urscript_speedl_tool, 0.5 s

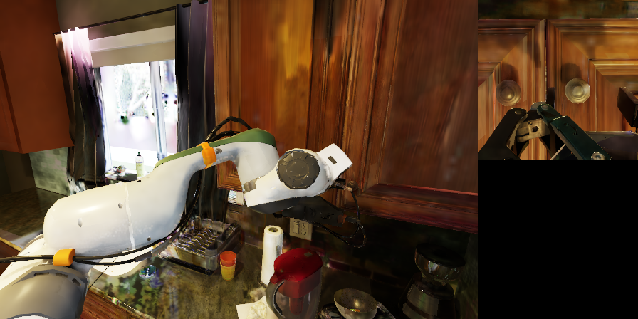R 245 229 659, 43 36 83, -89 1 46, 62. Camera 835, 0 23 97, 100 0 0

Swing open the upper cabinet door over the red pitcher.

speedl(in_tool([0.000, 0.001, 0.038, 0.00, 0.00, 0.01]), a=5)
rq_move(62)
